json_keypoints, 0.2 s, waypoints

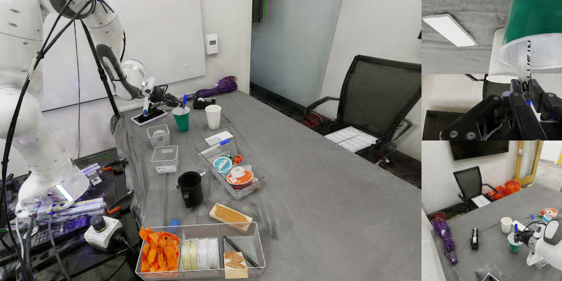R 549 257 158, 81 -23 -54, 26 97 -3, 14. Camera 260 -731 621, 33 75 -57, 89 -44 -7
{"arm": {"points": [452.4, 285.4, 223.2, 544.9, 241.2, 158.6, 553.6, 273.7, 157.7]}}

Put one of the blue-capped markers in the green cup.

{"arm": {"points": [460.7, 291.9, 193.3, 556.5, 255.9, 129.7, 561.6, 275.2, 129.7]}}
